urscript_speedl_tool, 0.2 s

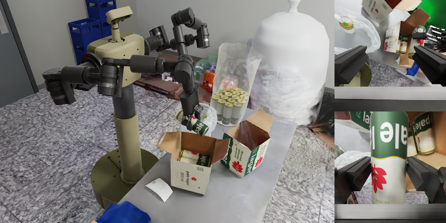R 124 665 871, 18 97 17, -61 24 -76, 56. L 113 569 1069, 21 84 -49, -12 -48 -87, 75. Camera 982, 0 56 83, 100 0 0

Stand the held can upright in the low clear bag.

speedl(in_tool([-0.040, -0.050, 0.014, 0.29, -0.28, 0.56]), a=5) # right
rq_move(119) # right
speedl(in_tool([0.000, 0.000, 0.000, 0.00, 0.00, 0.00]), a=5) # left
rq_move(1) # left
